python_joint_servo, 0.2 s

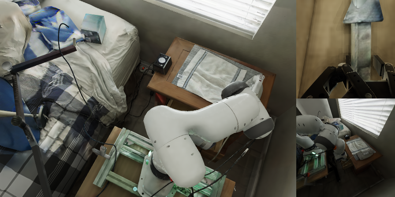R joints -39 89 6 -111 -40 199 80, 350 -58 45, 13 30 -95, 97 15 18, 48. Camera -202 -3 1433, 41 17 -89, 40 -92 1
arm.servo_j([-0.689, 1.555, 0.099, -1.934, -0.698, 3.476, 1.389])
arm.gripper.move(0.048)

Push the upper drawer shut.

arm.servo_j([-0.675, 1.546, 0.091, -1.939, -0.687, 3.477, 1.396])
